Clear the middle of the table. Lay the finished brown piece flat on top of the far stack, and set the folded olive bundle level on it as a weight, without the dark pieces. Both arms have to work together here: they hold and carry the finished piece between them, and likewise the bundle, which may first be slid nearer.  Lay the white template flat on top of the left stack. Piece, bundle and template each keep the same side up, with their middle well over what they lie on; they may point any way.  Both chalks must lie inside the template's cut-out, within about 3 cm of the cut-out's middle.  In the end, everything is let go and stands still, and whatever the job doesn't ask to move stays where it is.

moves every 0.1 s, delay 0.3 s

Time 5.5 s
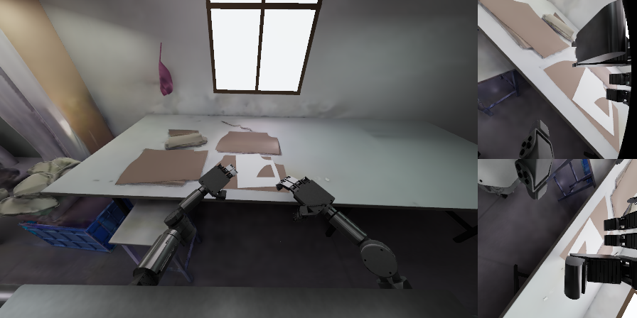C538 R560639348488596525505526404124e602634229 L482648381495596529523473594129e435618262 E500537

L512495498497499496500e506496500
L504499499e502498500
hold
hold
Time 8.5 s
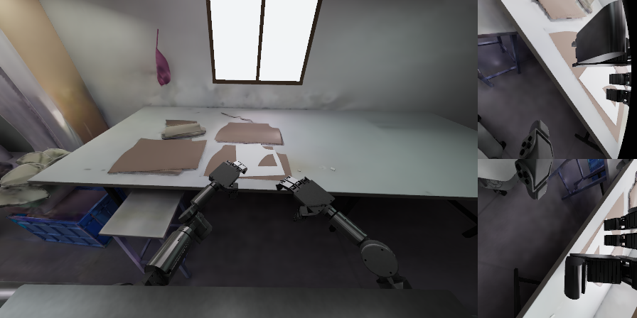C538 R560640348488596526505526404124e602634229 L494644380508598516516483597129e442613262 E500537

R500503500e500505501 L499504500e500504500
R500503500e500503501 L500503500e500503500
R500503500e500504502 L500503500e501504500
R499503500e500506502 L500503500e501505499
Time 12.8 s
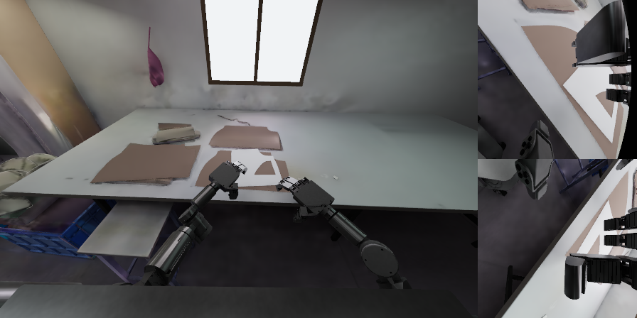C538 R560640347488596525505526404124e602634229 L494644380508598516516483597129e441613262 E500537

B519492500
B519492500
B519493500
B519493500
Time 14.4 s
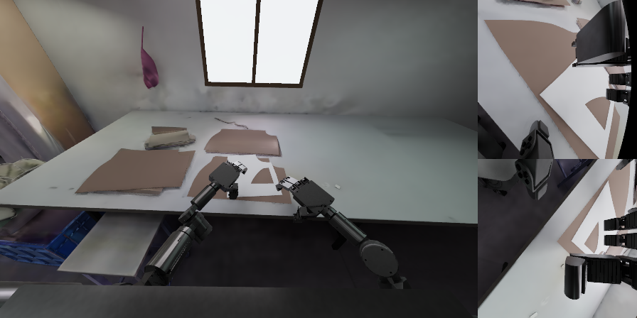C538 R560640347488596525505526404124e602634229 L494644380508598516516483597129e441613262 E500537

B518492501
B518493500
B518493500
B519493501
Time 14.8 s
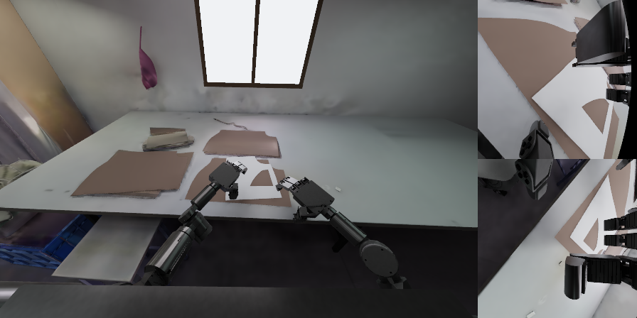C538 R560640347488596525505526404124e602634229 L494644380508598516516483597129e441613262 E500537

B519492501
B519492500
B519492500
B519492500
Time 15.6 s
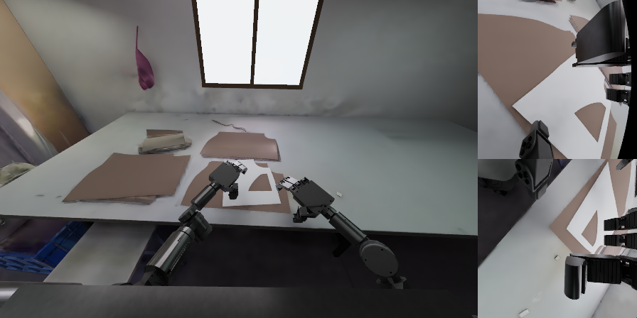C538 R560640347488596525505526404124e602634229 L494644380508598516516483597129e441613262 E500537

B518492501
B519492500
B519492500
B519492500
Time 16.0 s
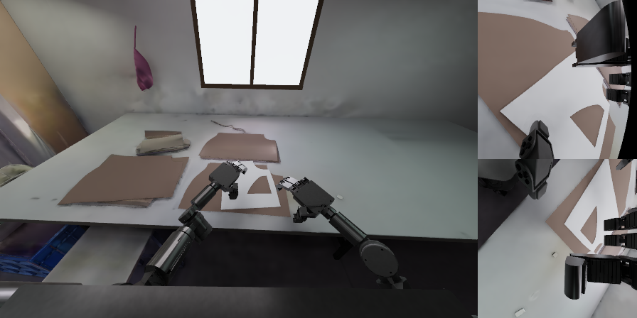C538 R560640347488596525505526404124e602634229 L494644380508598516516483597129e441613262 E500537

B519493500
B519493500
B519493500
B519492500
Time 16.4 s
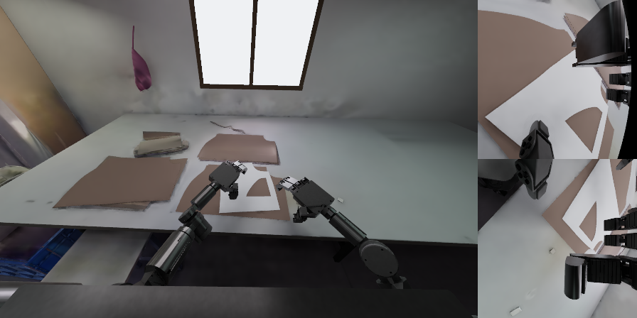C538 R560640347488596525505526404124e602634229 L494644380508598516516483597129e441613262 E500537

B519492501
B518492500
B518492500
B518493501
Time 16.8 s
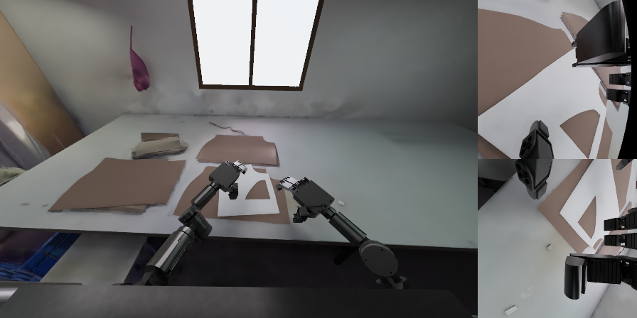C538 R560640347488596525505526404124e602634229 L494644380508598516516483597129e441613262 E500537

B519493500
B519493500
B519492500
B519492500
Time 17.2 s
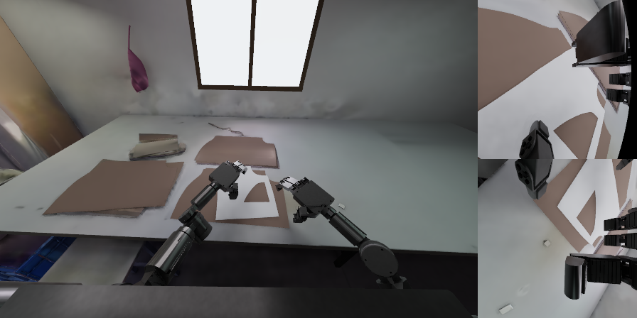C538 R560640347488596525505526404124e602634229 L494644380508598516516483597129e441613262 E500537

B514494501
B509496501
B505497500
hold
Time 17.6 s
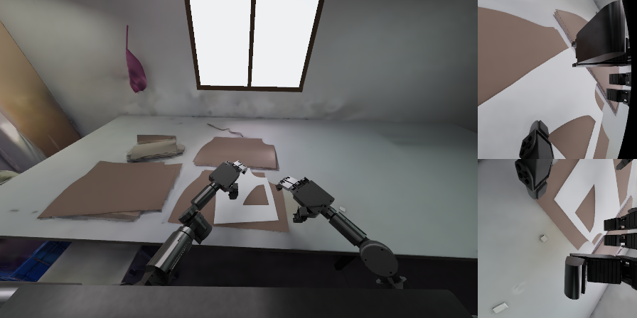C538 R560640347488596525505526404124e601634228 L494644380508598516516483597129e441613262 E500537

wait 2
L504520501500499500460
L508539501500499500460
L509536497498500498462
L506526497499500498460
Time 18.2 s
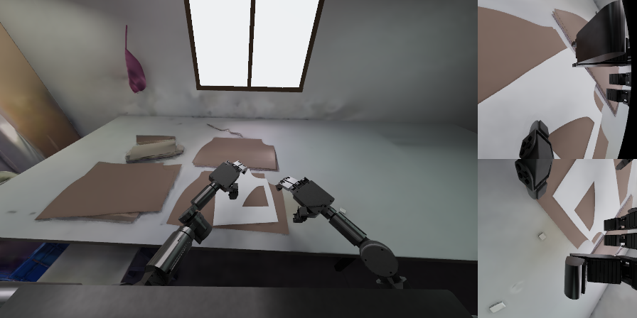C538 R560640347488596525505526404124e602634229 L495646380507598517516482597106e442613263 E500537

L503520496500500499509
L501515495
L498509483
L495502471
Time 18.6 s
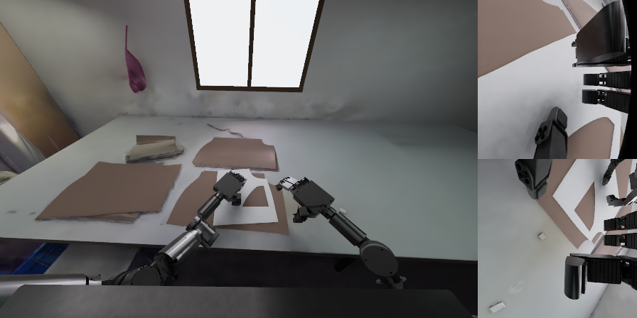C538 R560640347488596525505526404124e602634229 L498660378507598516516483597042e444609268 E500537

L495503465
L496504464
L496504464e494516458
L496504464e492514460
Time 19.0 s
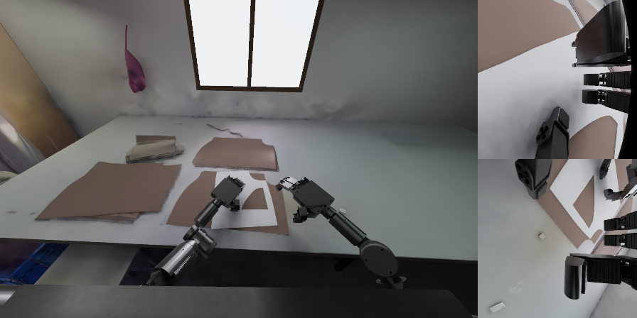C538 R560640347488596525505526404123e602634229 L496661371508598517515482597040e444613259 E500537

L495504464
L495502466
L496503465
L496502465
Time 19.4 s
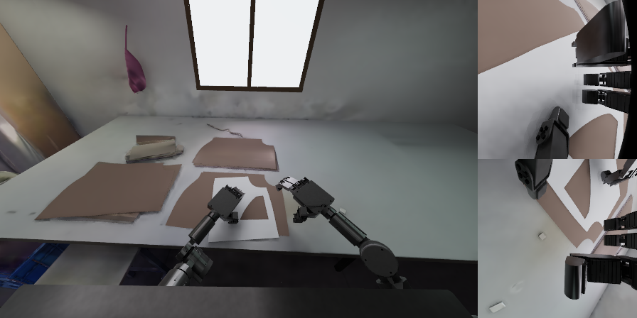C538 R560640347488596525505526404123e602634229 L494661356508598518515481597040e442619241 E500537

L496502465
L496502465
L498491476
L500480487
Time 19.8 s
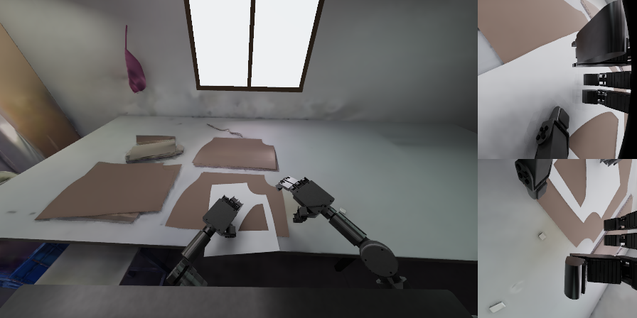C538 R560640347488596525505526404123e602634229 L492662343507598518515482597039e441620228 E500537

L503486477500501497511e490499478
L506494464500502495510e490496470
L507498457500503494515
L508499454500503493512
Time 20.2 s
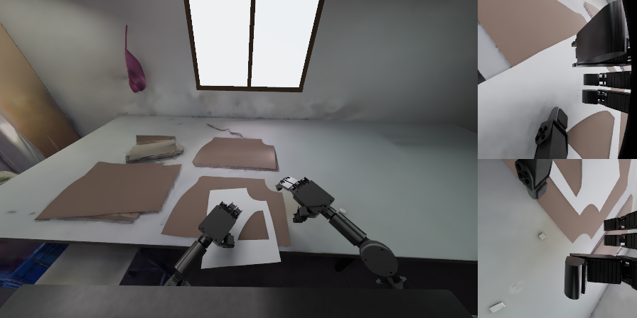C538 R560640347488596525505526404123e602634229 L491657331508598517516482597045e439619215 E500537

L508500453499503492515
L508500454499503493512
L508499453500503493515
L508499453500504493512
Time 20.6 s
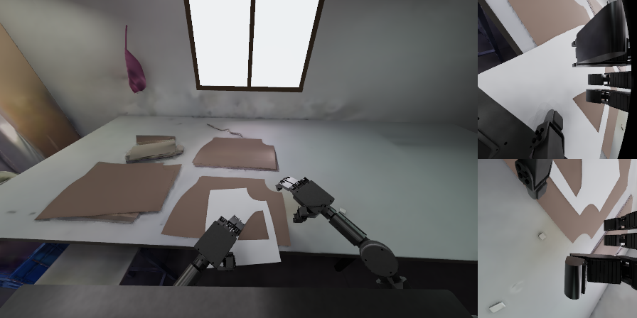C538 R560640347488596525505526404123e602634229 L495656312518597516518481596064e435615202 E500537

L504500474500502496505
L501501494
hold
hold
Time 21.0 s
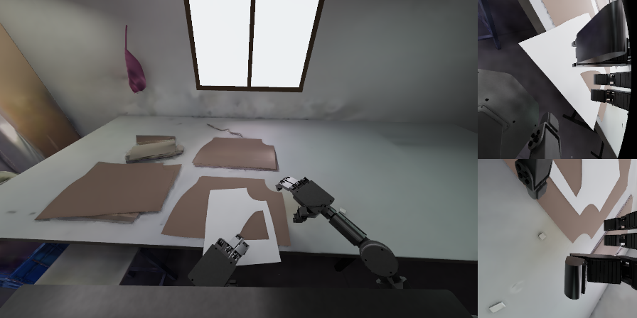C538 R560640347488596525505526404123e602634229 L498655294528595515521479595081e432610191 E500537

hold
L502509512506500496496
L504518524513499492500
L503520529515499491493
L503518529515499490500
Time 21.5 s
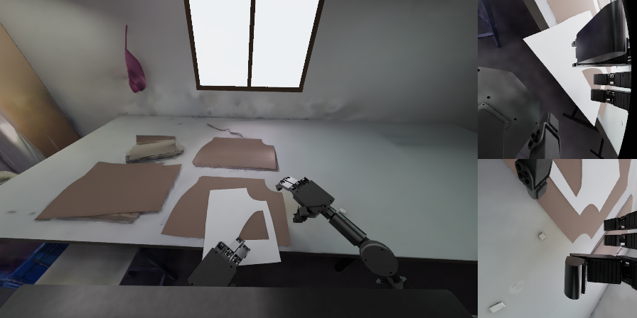C538 R560640347488596525505526404123e602634229 L498656293530594517521476595081e432611193 E500537

L503515528513499491492
L502511528511499493490
L501505525507500496485
L500500524503501498482
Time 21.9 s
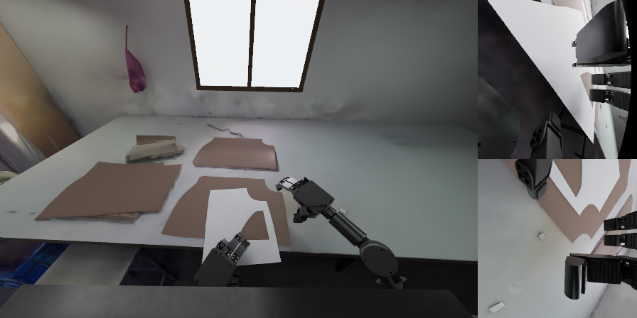C538 R560640347488596525505526404123e602634229 L500665304542584536515455588067e433622216 E500537

L500499514501500500492
L500499504500500500487e501500499
hold
hold
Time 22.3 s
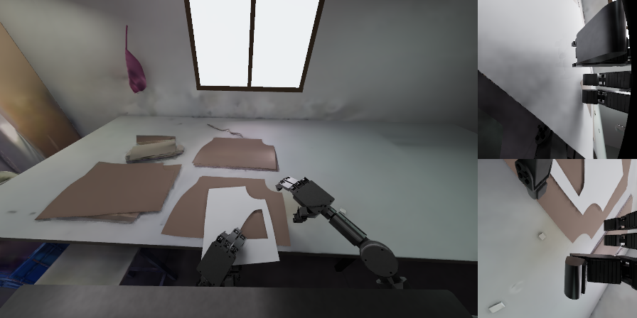C538 R560640347488596525505526404123e602634229 L501667314546578543512446584036e433625241 E500537

hold
hold
L500500500500500500484
L500500500500500500484
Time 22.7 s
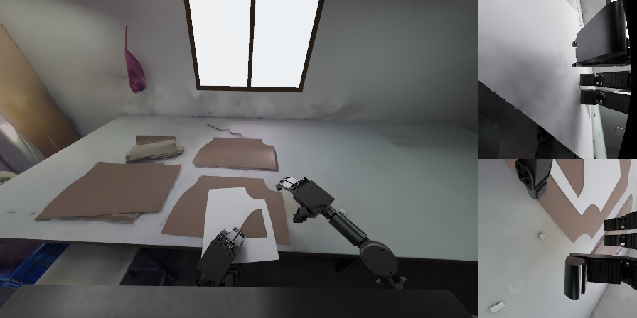C538 R560640347488596525505526404123e602634229 L501666315546578544512446583030e434624241 E500537

hold
hold
hold
L500501500500500500484
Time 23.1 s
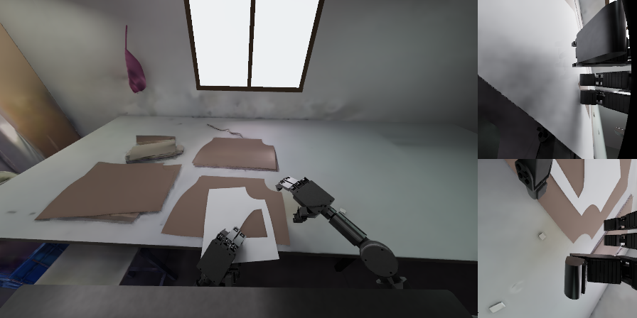C538 R560640347488596525505526404123e602634229 L501666315545577544512445583025e434624241 E500537

L500501500500500500484
L500500500500500500484
hold
hold
hold
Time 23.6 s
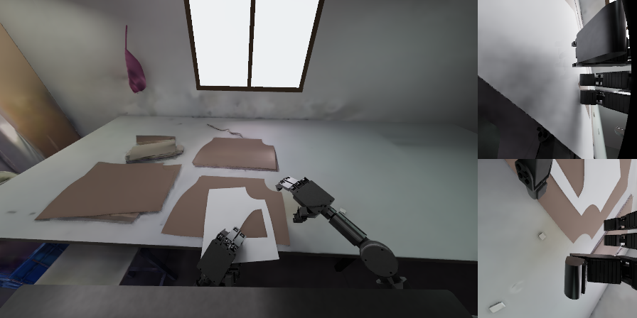C538 R560640347488596525505526404123e602634229 L501666315545577544512445583025e434624241 E500537

hold
hold
hold
hold
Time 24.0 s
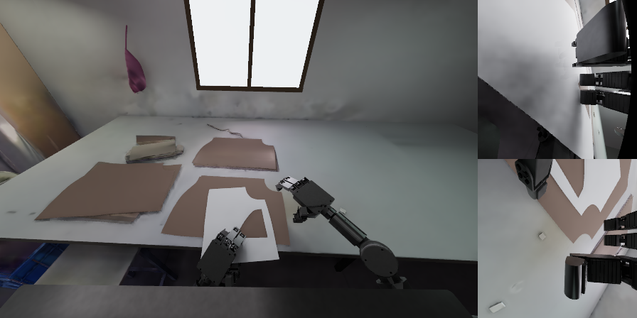C538 R560640347488596525505526404123e602634229 L501666315545577544512445583025e434624241 E500537

hold
L500488501503500498490
L500475502507500496490
L500470502508499497490
L499469503508500497489
L496466503509500500491
L494462505510500503494
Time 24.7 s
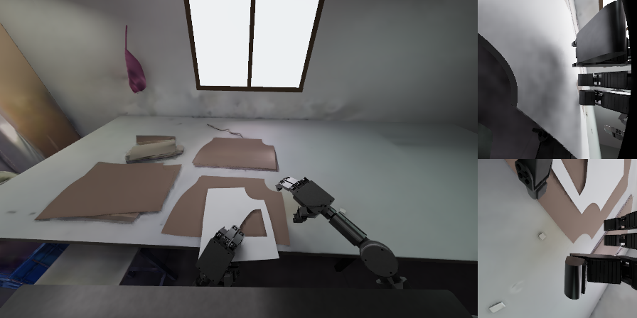C538 R560640347488596525505526404123e602634229 L500661315548574547510442581020e434625239 E500537

L492459506511500506500
L491456508512500509500
L490455509512500510500
L490455509512500509500
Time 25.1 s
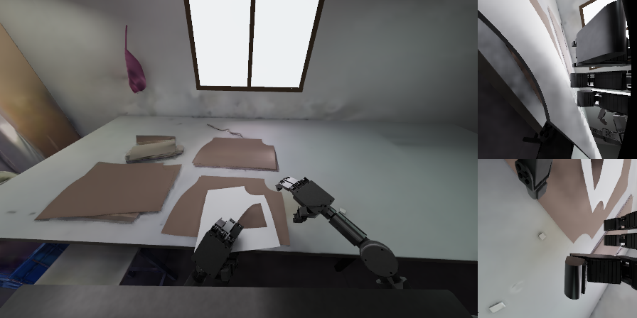C538 R560640347488596525505526404123e602634229 L499646317548567557510432572007e433625229 E500537

L490455508513500509500
L490455508513500510500
L490454509512500509500
L490453509512500509500
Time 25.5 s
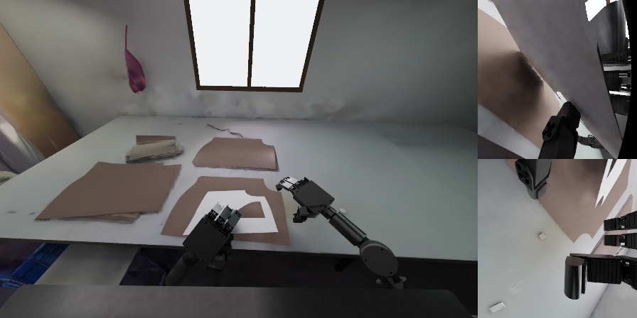C538 R560640347488596525505526404123e602634229 L494623321539561569522421557000e428626222 E500537

L494474505508499505500
L499495501503499501500
hold
hold
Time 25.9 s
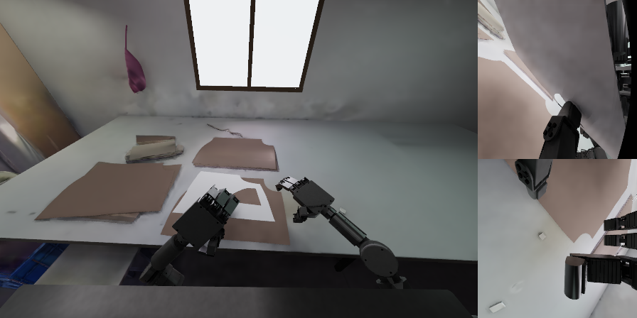C538 R560640347488596525505526404123e602634229 L491606324533554577532417545000e424628224 E500537

hold
L474498512499499501500
L448497524497497501500
L440496529498496501500
L441496528498496501500
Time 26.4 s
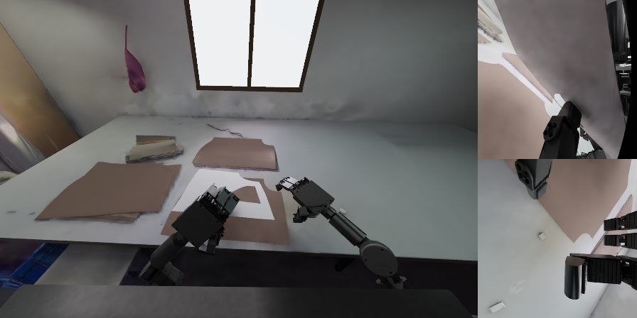C538 R560640347488596525505526404123e602634229 L489604325532553578533416543000e422629225 E500537

L440496528498496501500
L440496527498497501500
L440495528498496501500
L441495528498496500500
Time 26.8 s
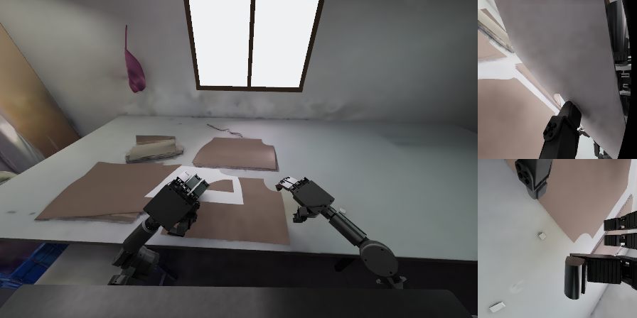C538 R560640347488596525505526404123e602634229 L467603335528557578532418548000e413632231 E500537

L441496527498497501500
L440495528498497501500
L440495528498496501500
L441495528498496501500
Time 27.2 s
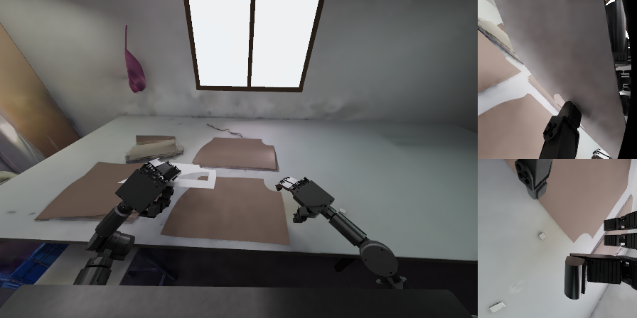C538 R560640347488596525505526404123e602634229 L441601348524560576530421553000e399634241 E500537

L441495527498497501500
L441495527498497501500
L441495527498496501500
L441496527498496501500e479478533
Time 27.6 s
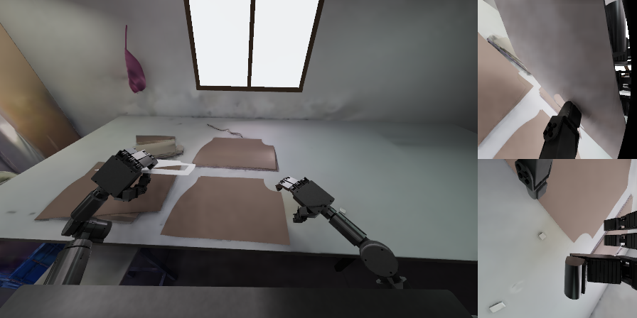C538 R560640347488596525505526404123e602634229 L415600360519564575528423558000e385630252 E500537

L447503522498497500500e483478531
L454508517498498500500
L462518510498499501500
L469526504498500501500
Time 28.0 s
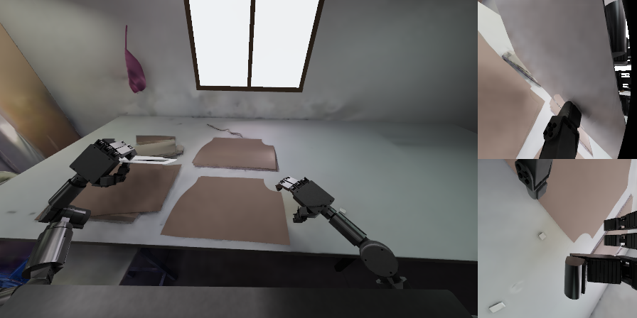C538 R560640347488596525505526404123e602634229 L389598372515567573525426562000e373622265 E500537

L475531499497500500500
L478535496497500500500
L488533492497500500514
L498531487496501499506
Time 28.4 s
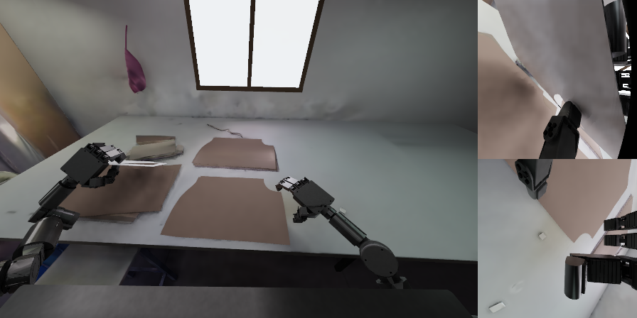C538 R560640348488596525505526404123e601634229 L370608377513570570524429566000e365610276 E500537

L502533485496501500500
L504533484497501500500
L505533484496501500509
L505533484496501500509
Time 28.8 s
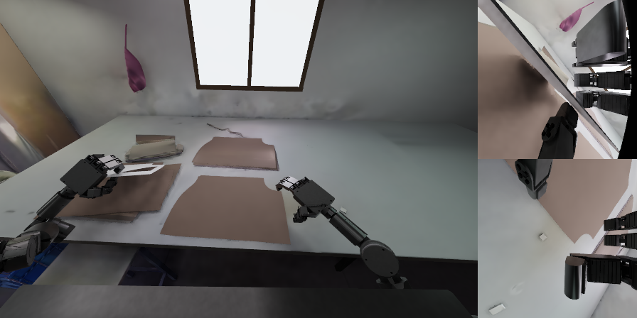C538 R560639347488596525505526404123e600634229 L366621373512573567525433570005e363603282 E500537

L503530486495499497505
L503527489493498495500
L502522493492497494505
L501518496491496492500
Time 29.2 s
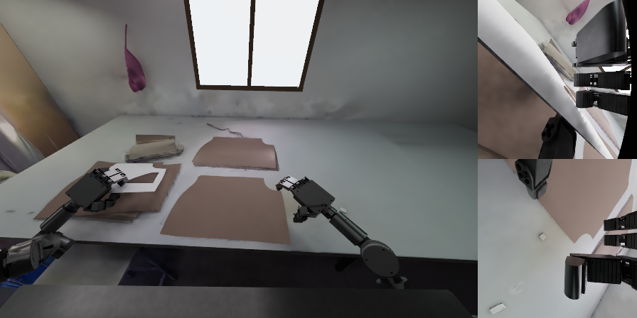C538 R560639347488596525505526404123e600634229 L368634367512578562524437574009e364606280 E500537

L501517497491495492500e501487512
L501515497492495492500
L501516496491496491506
L501517497491496491508
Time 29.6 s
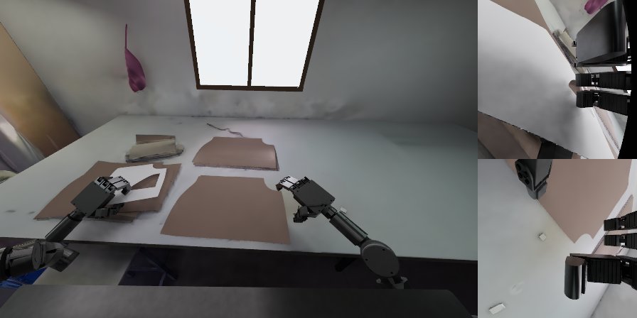C538 R560639347488596525505526404123e600634229 L369645363518584552514446583015e365606281 E500537

L501517497491495492506
L501518497491495491500
L500510499495498495500
L500504499
